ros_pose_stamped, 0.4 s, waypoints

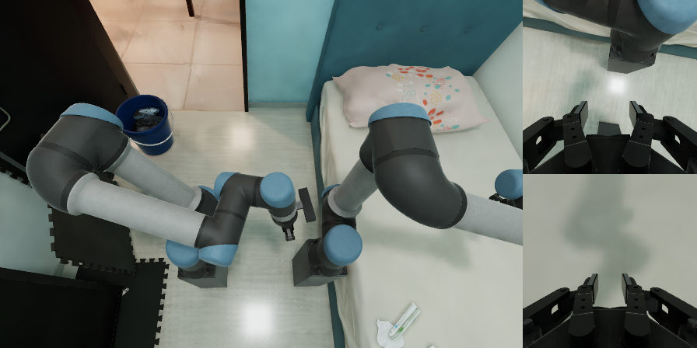R 70 -752 698, 1 -3 -100, -90 -43 1, 30. L 59 -74 699, 0 -19 -98, -99 -16 3, 51. Camera -180 34 1493, 47 -3 -88, -2 -100 2
right_pose: {position: {x: 0.0702, y: -0.7518, z: 0.6984}, orientation: {x: 0.846, y: -0.533, z: 0.010, w: 0.010}}
right_gripper: {position: 0.0305}
left_pose: {position: {x: 0.0591, y: -0.0742, z: 0.6989}, orientation: {x: 0.758, y: -0.645, z: 0.063, w: 0.074}}
left_gripper: {position: 0.0511}

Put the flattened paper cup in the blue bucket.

right_pose: {position: {x: -0.0145, y: -0.7663, z: 0.6974}, orientation: {x: 0.867, y: -0.498, z: 0.001, w: -0.001}}
left_pose: {position: {x: -0.1126, y: -0.1374, z: 0.6824}, orientation: {x: 0.857, y: -0.514, z: 0.023, w: 0.023}}
left_gripper: {position: 0.0512}
